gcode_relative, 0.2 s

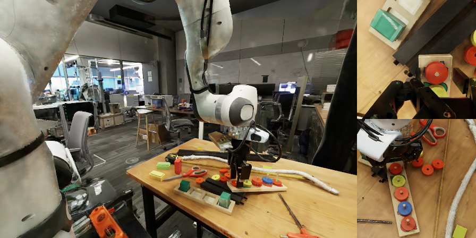R 555 -40 46, -8 0 -100, 58 81 -5, 48. Camera 62 -303 398, 63 75 -21, 76 -65 -3

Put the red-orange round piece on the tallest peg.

G91 G1 X0.0 Y0.3 Z0.0 A0.0 B0.0 C0.0 S7.2
